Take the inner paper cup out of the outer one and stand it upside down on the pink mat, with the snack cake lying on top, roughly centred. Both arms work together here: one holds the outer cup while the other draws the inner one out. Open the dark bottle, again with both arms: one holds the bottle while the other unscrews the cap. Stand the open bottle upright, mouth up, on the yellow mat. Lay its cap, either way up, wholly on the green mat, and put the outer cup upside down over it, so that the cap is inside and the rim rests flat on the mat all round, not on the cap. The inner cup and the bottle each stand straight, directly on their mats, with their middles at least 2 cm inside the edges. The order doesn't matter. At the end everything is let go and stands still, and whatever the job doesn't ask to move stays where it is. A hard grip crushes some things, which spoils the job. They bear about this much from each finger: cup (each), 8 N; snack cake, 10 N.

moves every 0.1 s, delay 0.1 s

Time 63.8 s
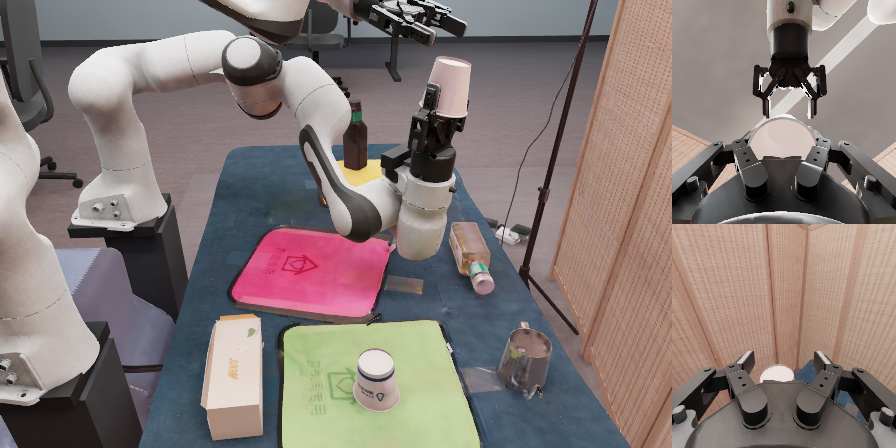C531 R547539447572526436433500425080e408498416 L547553449505400497433499426063e460574521

R487515520
R492507509
R495505503
R497505500
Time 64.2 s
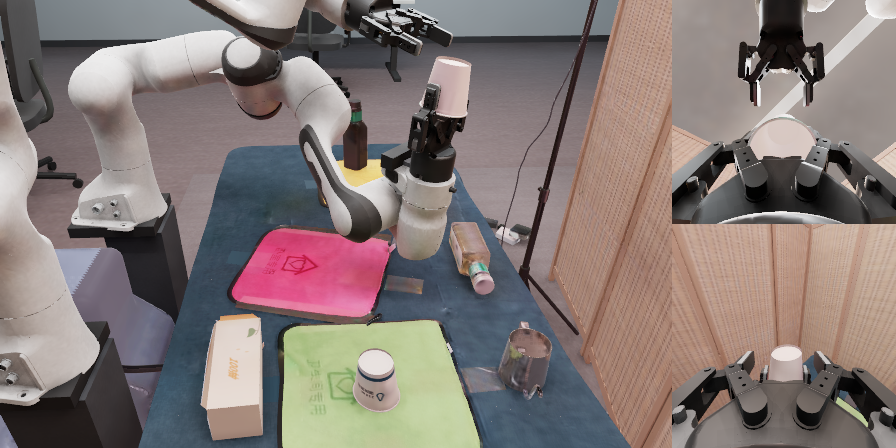C531 R544542454572526436434499425080e410499418 L547553449505400497433499426063e460574521

R497505499
R497505500
R497505500
R497505500
R498505500
R499503500
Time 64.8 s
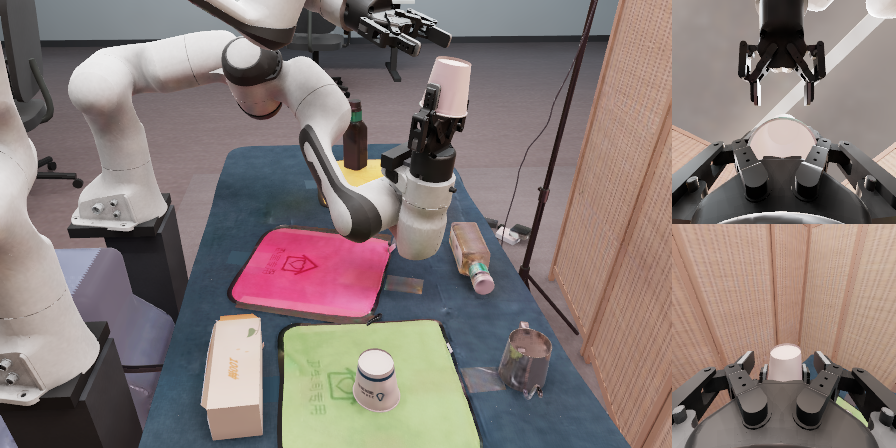C531 R543543454572527436433500426080e410499418 L547553449505400497433499426063e460574521

R500502499
hold
hold
hold
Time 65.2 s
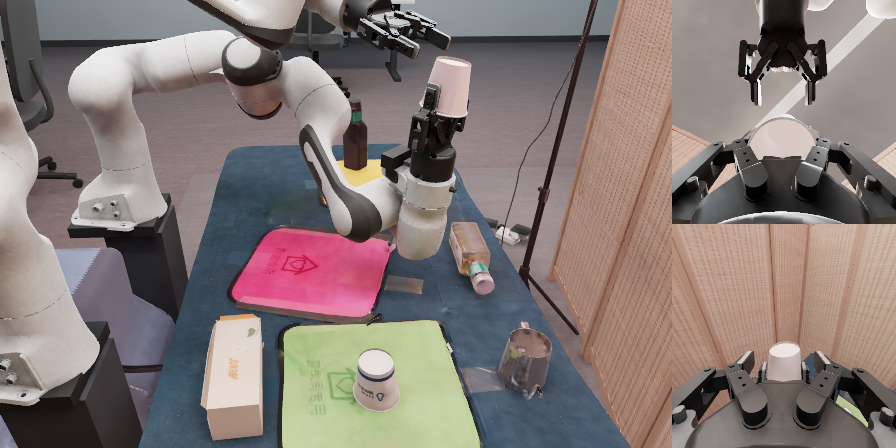C531 R543544454571527435433500426080e410499418 L547553449505400497433499426063e460574521

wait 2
R502500499
R503500498501500501500
R507502493502500502500
R510503490503500503500
R517504485503499503500
R523505482503498504500
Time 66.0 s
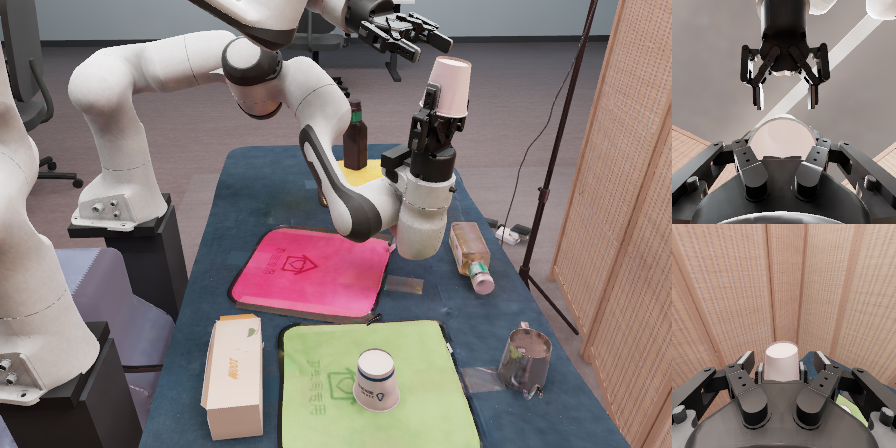C531 R544545452570529435432500427080e411499417 L547553449505400497433499426063e460574521

R527506480502498503500
R529508479501498503500
R527507483500498503500
R525505488499497503500
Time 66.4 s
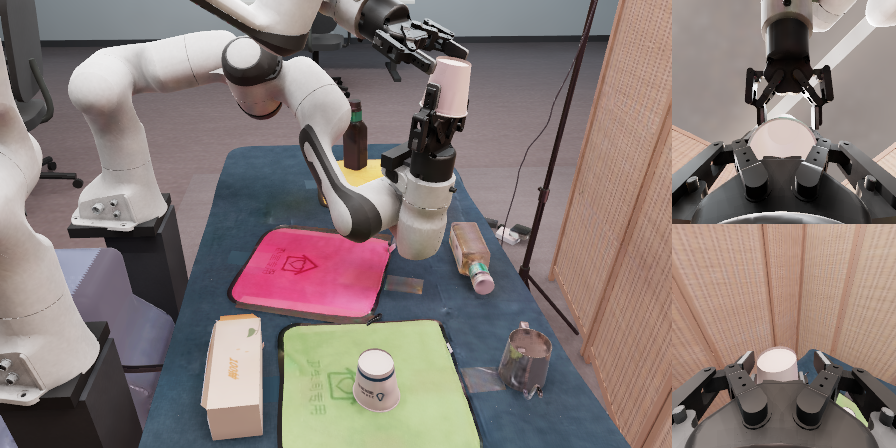C531 R549548444569533435431502428080e412500416 L547553449505400497433499426063e460574521

R521501494498497502500
R518498498498497501500
R514495501498496501500
R513494502497496501500
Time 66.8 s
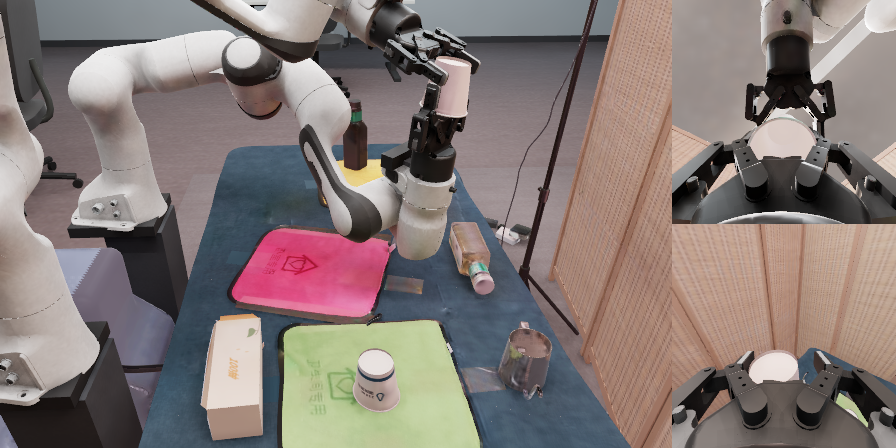C531 R553551441568534435430501428080e414500415 L547553449505400497433499426063e460574521

R512493502497496501500
R511493501497496501500
R511493501497497500500
R511493501497497500500
R510494501497497500500
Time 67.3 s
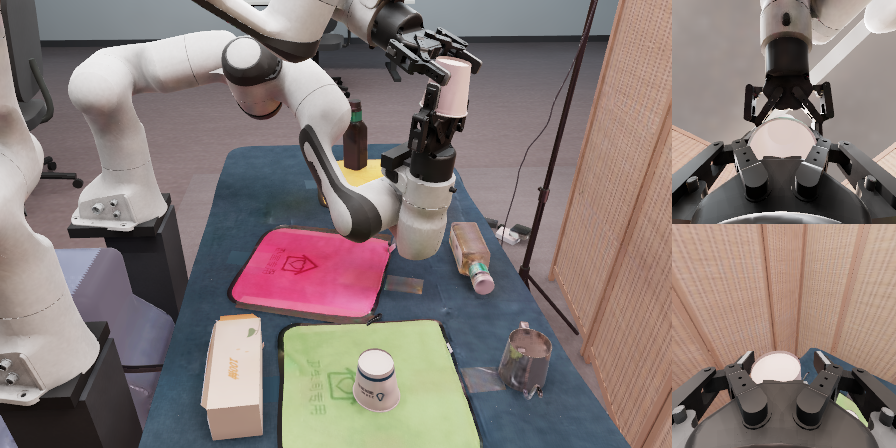C531 R554550441568534436431501427080e415501415 L547553449505400497433499426063e460574521

R507496502
R503498502
R500499503
R499500503
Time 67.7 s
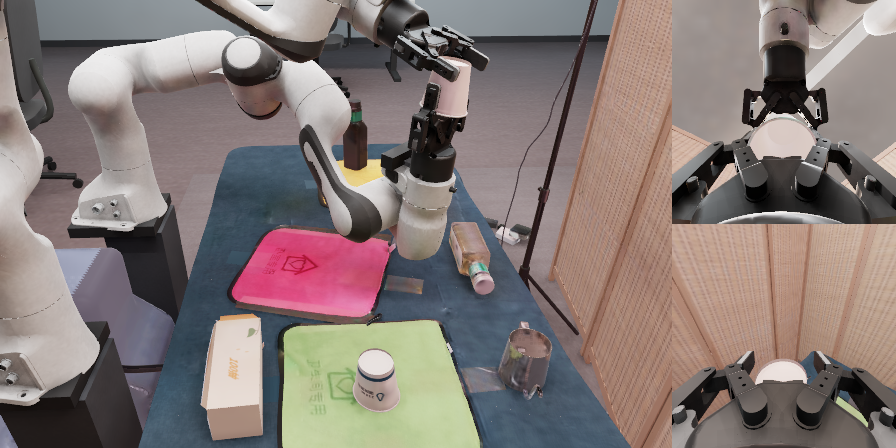C531 R556549441570533437433499426080e416501415 L547553449505400497433499426063e460574521

R498500501
R499500500
R499500498
R499500498
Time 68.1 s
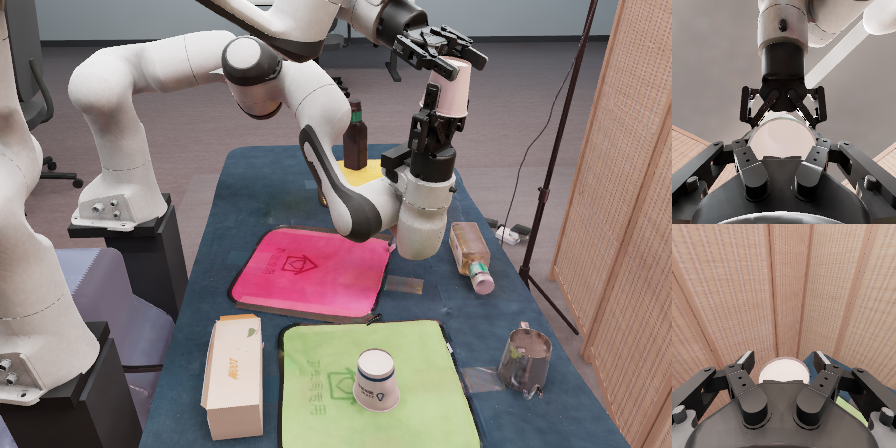C531 R556549442570533437433499425080e416501416 L547553449505400497433499426063e460574521

R499500498
hold
hold
hold
R499500500500501500469
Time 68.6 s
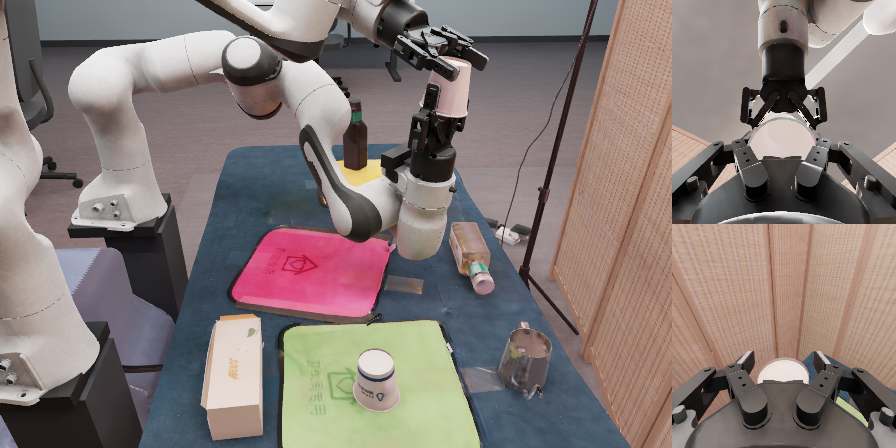C531 R556549442570533437433499426080e416501416 L547553449505400497433499426063e460574521

R499500500500501500469
R499500500500501500470
R499500500500500500485
hold
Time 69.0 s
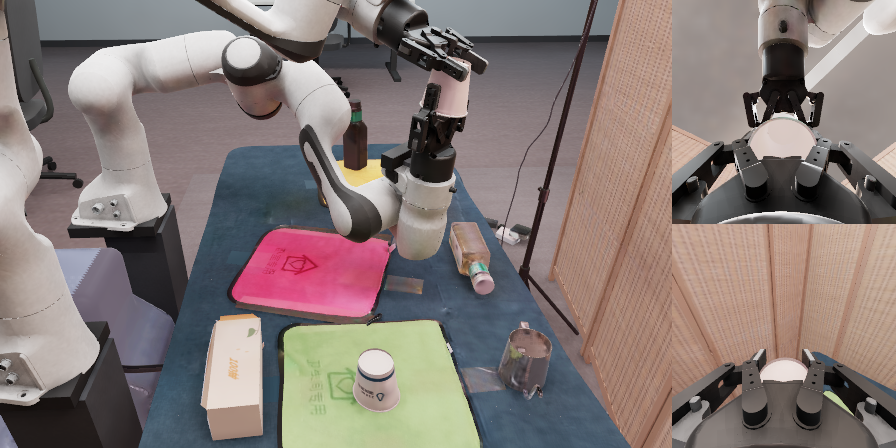C531 R556549442570533437433499426049e416501416 L547553449505400496433499426063e460574521

hold
hold
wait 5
L500500501500500499522
L500500501500500499522
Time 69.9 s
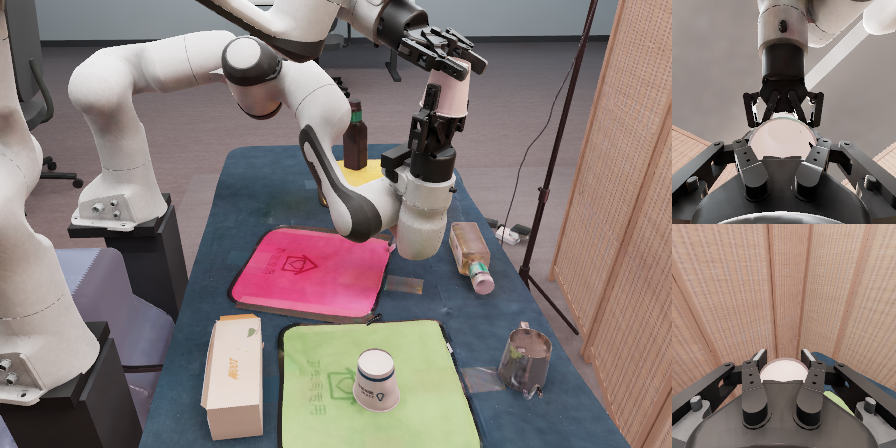C531 R556549442570533437433499426048e416501416 L547553449505400496433499426064e460574521

L500500501500500499520
L499501500500500500509
L499502499
L499502499
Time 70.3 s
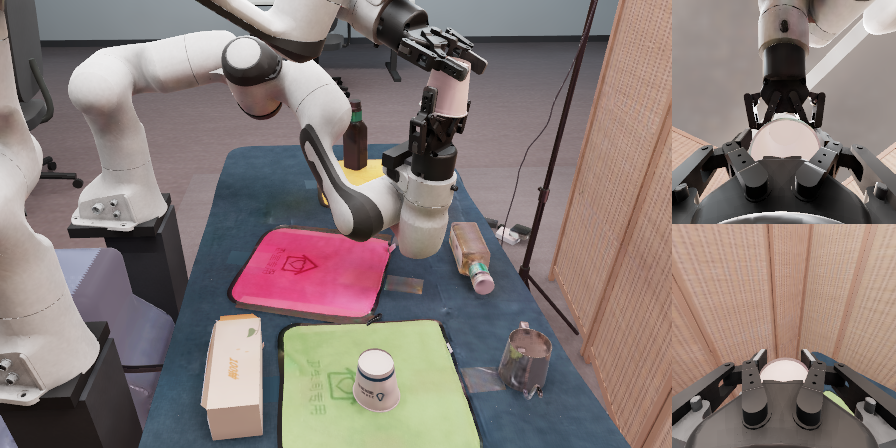C531 R556549442570533437433499426048e416501416 L548553449504400496434500425085e460574521

L499502499
L499502499
hold
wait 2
R500497499
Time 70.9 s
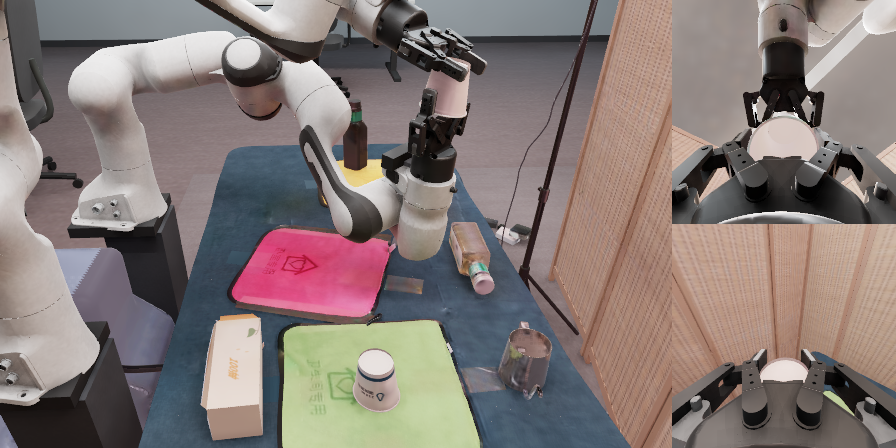C531 R556549442570533437433499426048e416501416 L548553449505400496433499425085e460575521

R500495499
R500489499
R500483499
R501474498
R501467498
R501463497
R500461497
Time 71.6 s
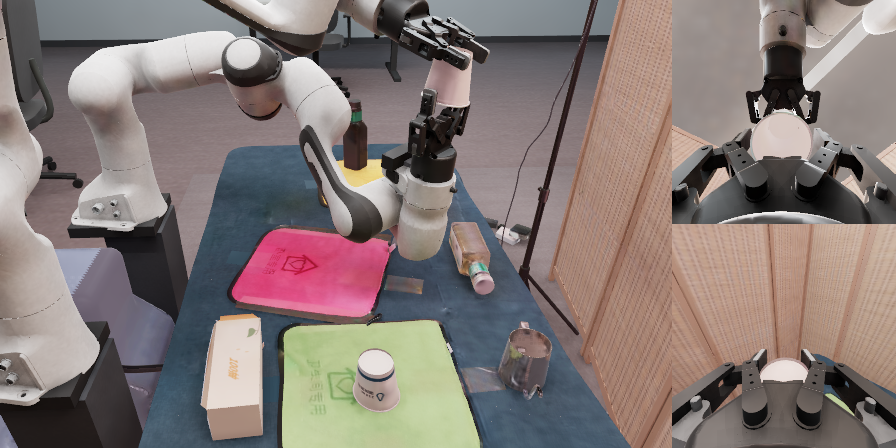C531 R556544442571532437433500425048e415501415 L548553449505400496433499425085e460575521

R500466496
R500471496
R500479495
R500485496
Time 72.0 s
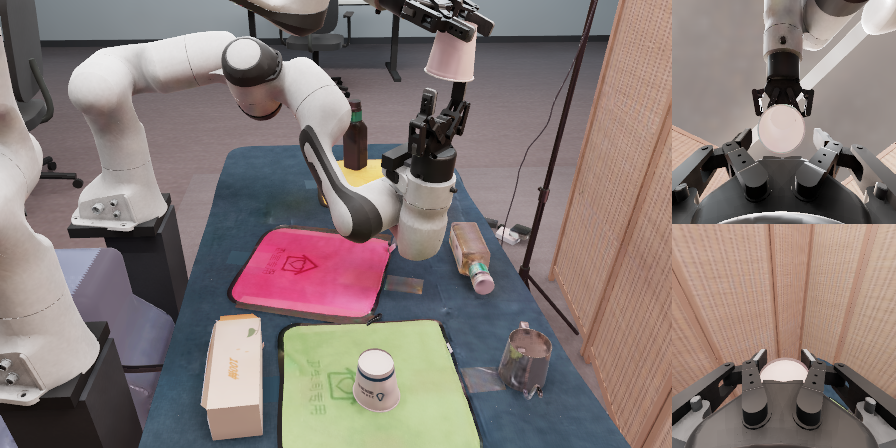C531 R557534442571532437434500425048e413500415 L548553449505400496433499425085e460575521

R499491496
R499494496
R499495496
R499495496
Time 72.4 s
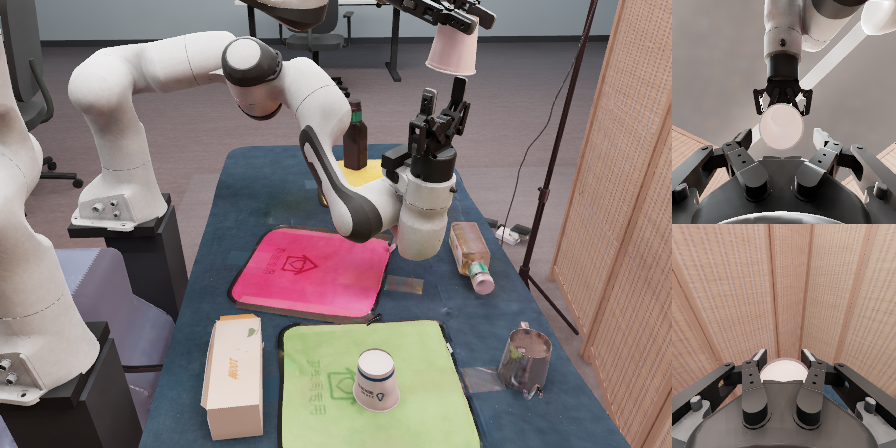C531 R557533442571532437434500425048e413500415 L547553449505400497433499425085e460575521

R499495496
R499495497
R499497498
R499499499
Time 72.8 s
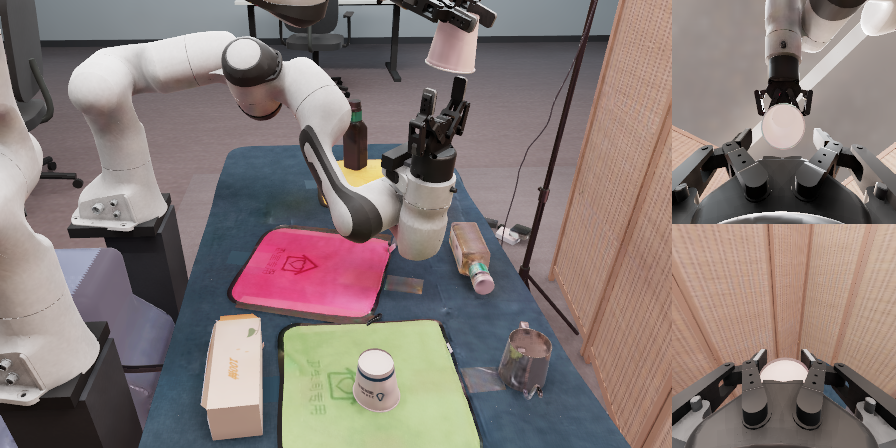C531 R557531441570533437433499426048e413500415 L547553449505400497433499425085e460575521

R499500499
hold
hold
L500502503502499502460
L500505505504499504460
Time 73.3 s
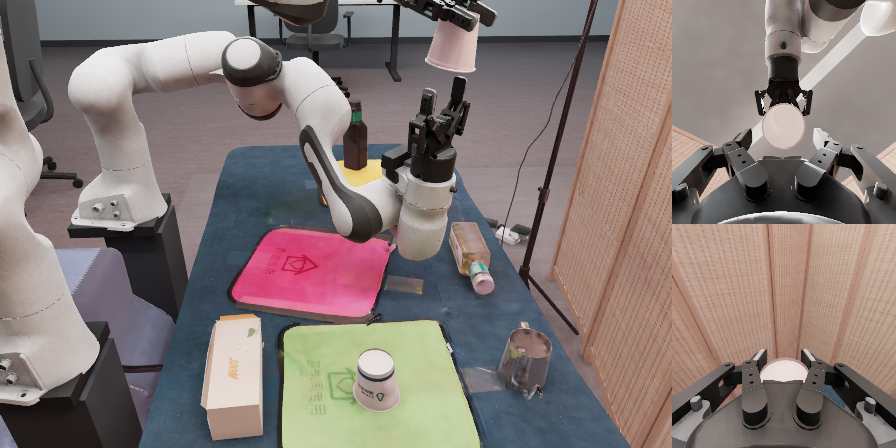C531 R557531441570533437433499426048e413500415 L547553449505400497433499425084e460574522

L500511512511497509460
L499515518517495514468
L499521525526493521482
L497525530532492526494
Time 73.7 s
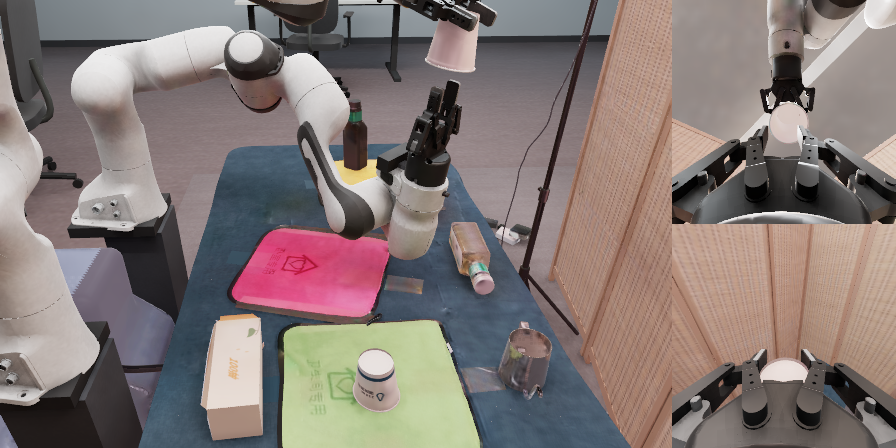C531 R557531441570533437433499426048e413500415 L548558452513401491436499423039e460570529

R497505501 L494529535537492530500
R494510502 L491533537539492532500
R486524506500499499500 L489538539540492533500e443388533
R478535509 L488541540541492532500e438391512
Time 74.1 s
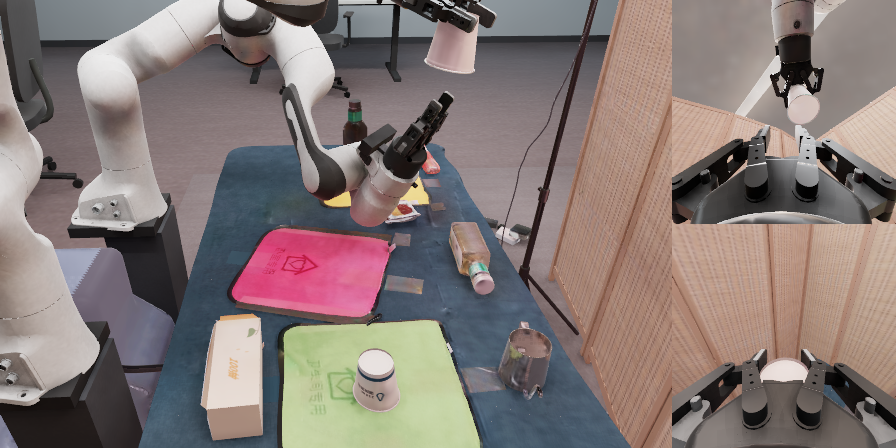C531 R556532441570533437433498426048e413500415 L549568464538415463440508420036e452550549

R468551515501498497500 L488544541541494531500
R461560519501496495500 L490544545540496531500
R456566520501495494500 L492545551540497532500
R455568520500494493500 L493547556540497533500
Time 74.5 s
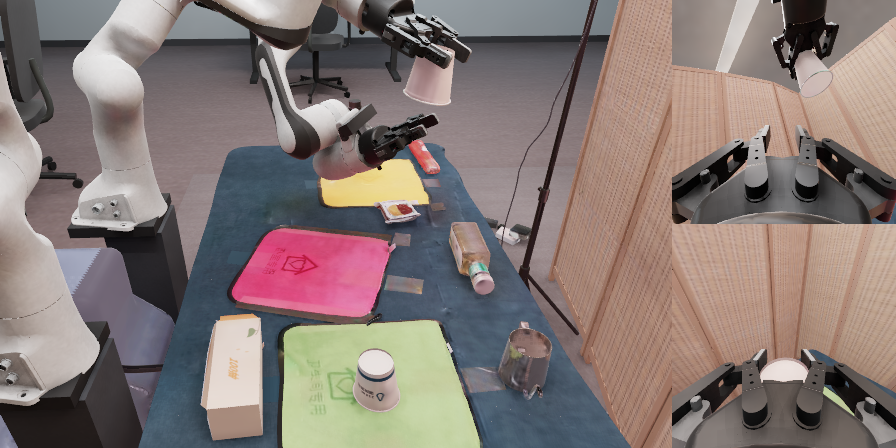C531 R548548445570535437433498425048e410499415 L547584477561452437440525424036e437526553

R455568520500494493500 L491547557538499532500
R456567520500494493500 L489546555537501530500
R457566520500494493500 L490547555535503529500
R458565520500494493500 L492550555534504529500
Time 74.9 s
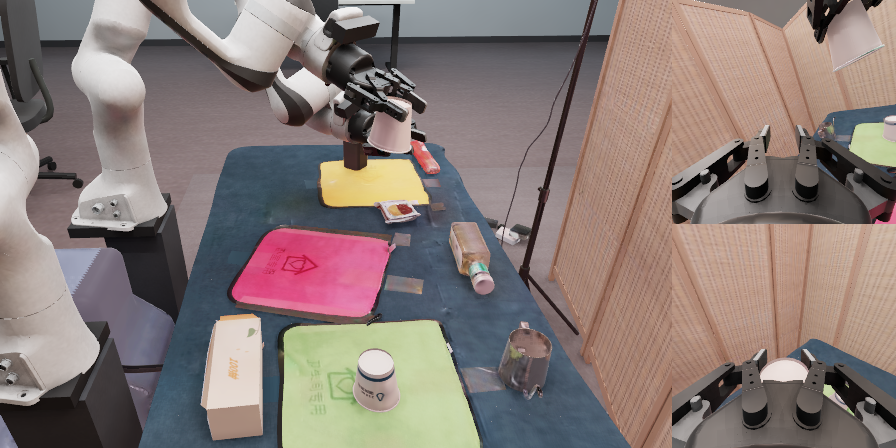C531 R534570450573533440436499423048e407498416 L545601495568502427431535437036e425511547

R458565521500494492500 L495552555532504530500
R460567523500494492500 L500552556532504530500
R462570525500494493500 L503552556531505529500
R463572526501494493500 L506552556531505529500
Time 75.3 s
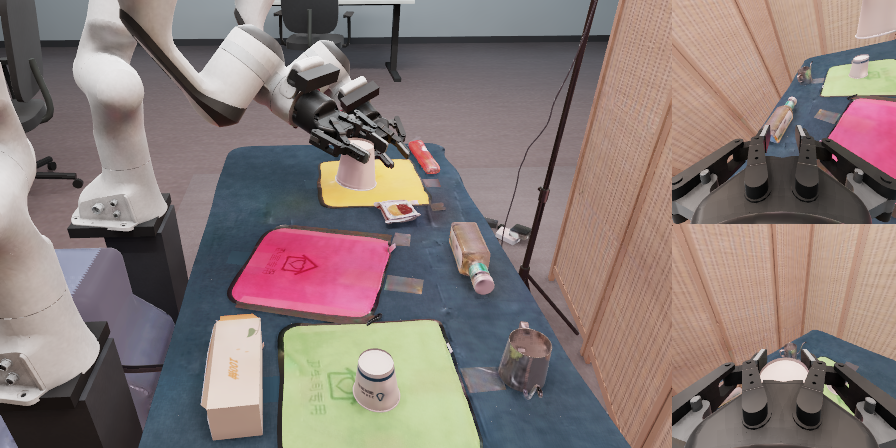C531 R520589454576530443440501420048e408499419 L539618514554549431416532457036e422509545

R465574527501494494500 L508555556530506528500
R465575528501494494500 L511560557529506528500
R468574527501494494500 L514557551525505525500
R470572527502494494500 L516552543521504522500
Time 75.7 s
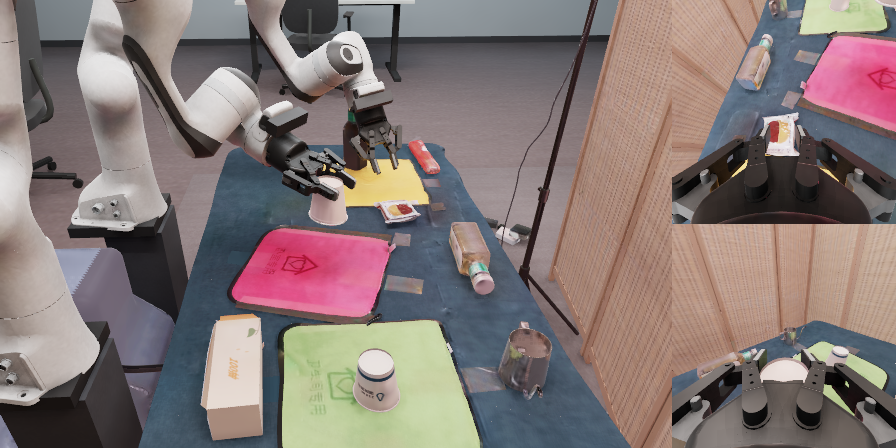C531 R505613460579527446443502418048e416504427 L534636536523585453404513477036e428513544

R476567524502495494500 L517539529514502517500
R482563522502496495500 L518528519510500512500
R491553519502496496500 L518515508506499507500
R499546517503497496500 L517506502503498503500
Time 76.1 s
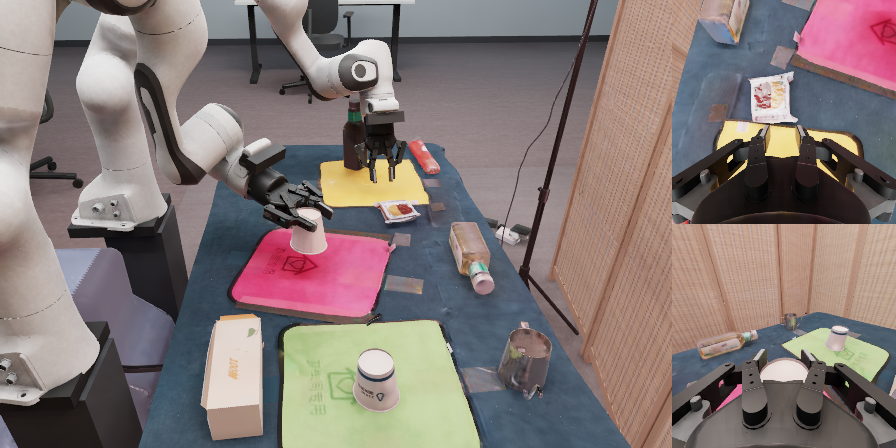C531 R496630463581525448445502416048e425512435 L535647545507593464401501483036e436520543

R506537515503498496500 L515500497501497501500
R509532513503498496500 L514498496501496501500
R509525512503498496500 L513498496501496501500
R508521512503498496500 L512498496501497501500
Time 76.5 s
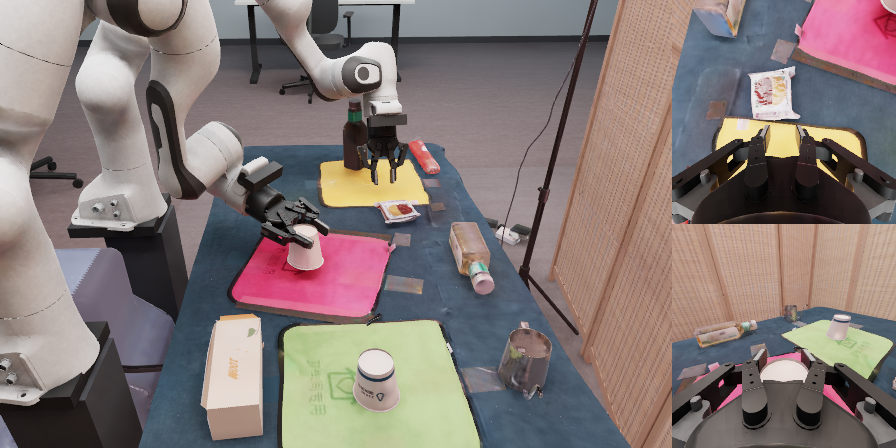C531 R496639463581526448445503416048e430518439 L536647545507593464402500482036e438521543

R506517513502498496500 L511499496
R506515513502497496500 L508501497
R505513513503497496500 L505503499
R505512512503497496500 L502503501
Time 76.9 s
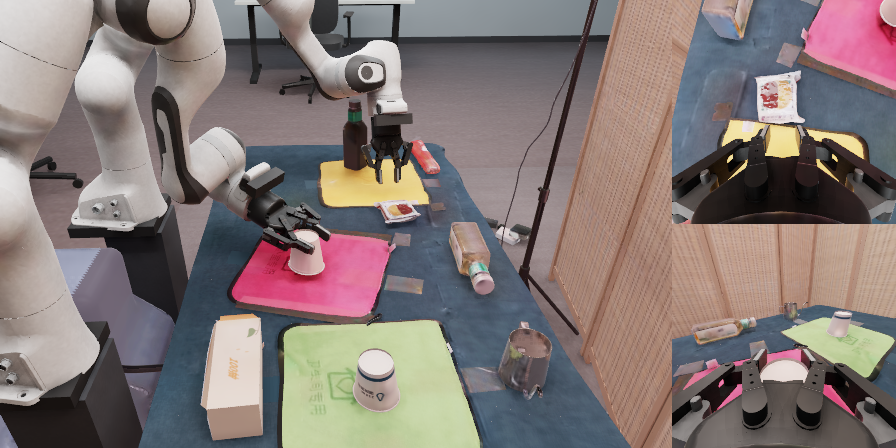C531 R496641463581525447445502416048e431520440 L538646544507593465402500481036e438522542

R506511512503497496500 L500502502
R506510512503497496500
R506509512503498496500 L499498500
R506510512503498496500 L499497500
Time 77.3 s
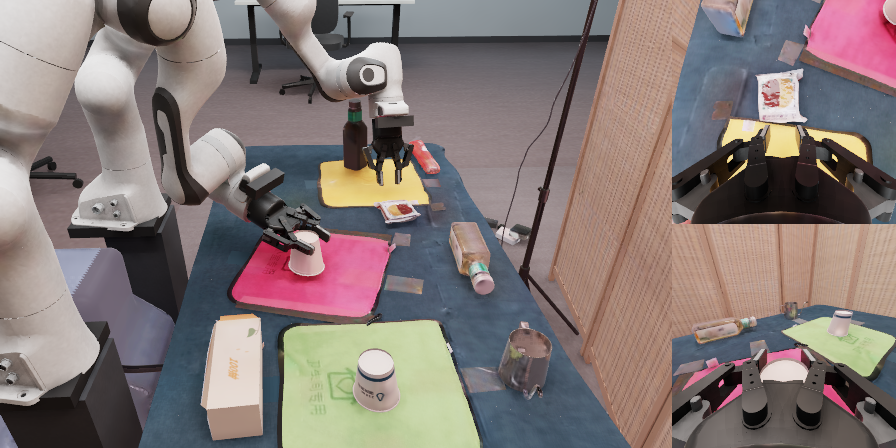C531 R497641464582525448446504416048e432521441 L539647545507593465402500480036e439523542

R504509510502498497500 L499498499
R503507506 L499498499
R501504503 L498498499
L498498499
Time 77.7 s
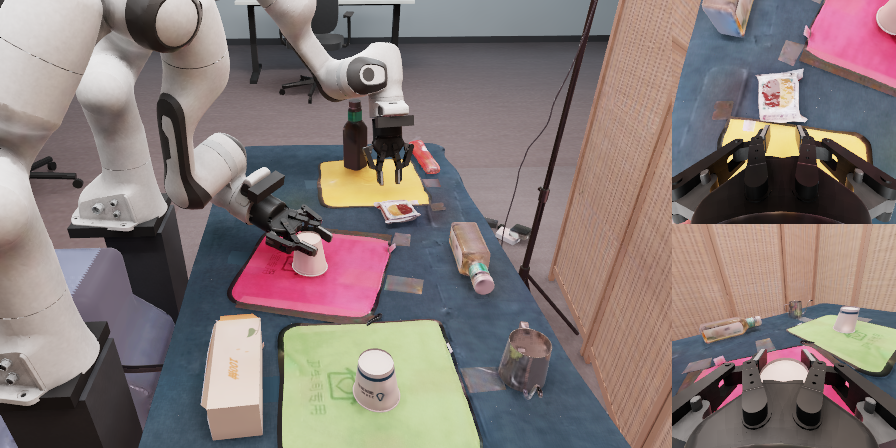C531 R497644466583524450447506415048e433523442 L539647545507593465402500480036e439523542

R501497500 L498498499
R500496499 L498498499
R500496499 L498498499
R500497499 L498498499
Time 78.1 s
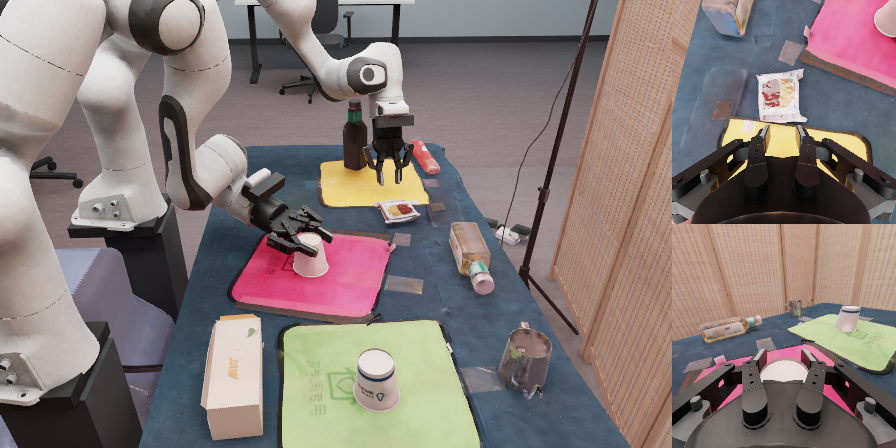C531 R498644467583524450447507415048e433524443 L539647545507593465402500480036e439523542

R500497499 L498498499
R500497499 L498498499
R500497499 L498498500
R500497499 L498499500
R499497498 L498499500
R499498498
R499498498
R498499498
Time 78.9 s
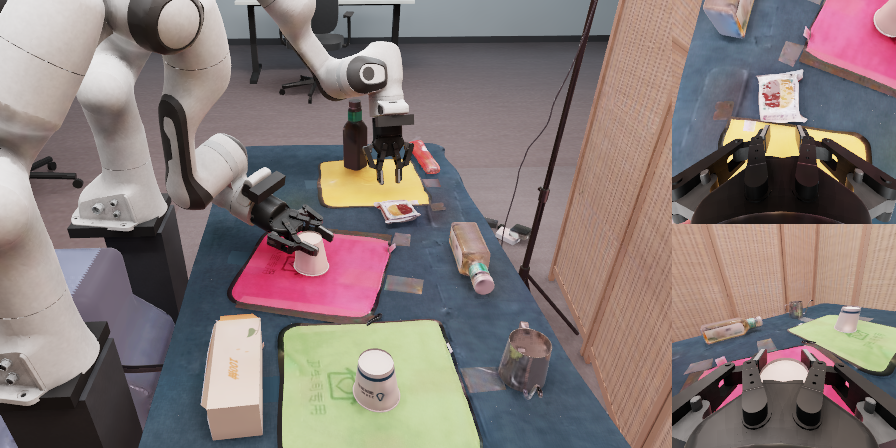C531 R498644467583524450447507415048e433523443 L539647545507593465402500480036e439523542

R498500498
R498501498
hold
hold
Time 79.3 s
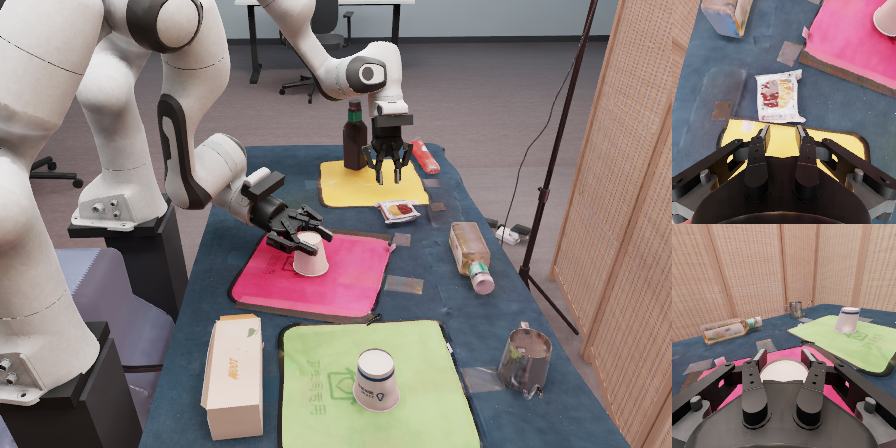C531 R498644466583523450447507415048e433523442 L538647544507593465402500480036e439522542

hold
hold
hold
R501500501500500500522
R500501501500500500522
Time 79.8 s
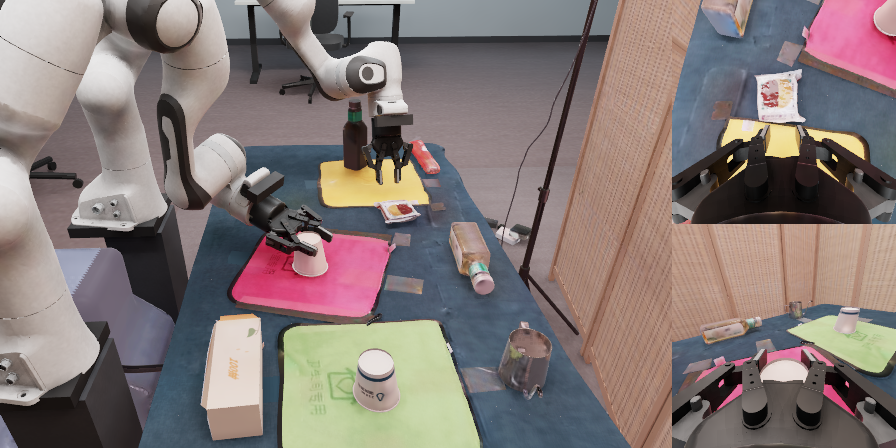C531 R497644466583523450447507415049e433523442 L538647545507593465402500480036e439522542

R500501501500500500521
R500501501500500500508
R500501501
R501501501
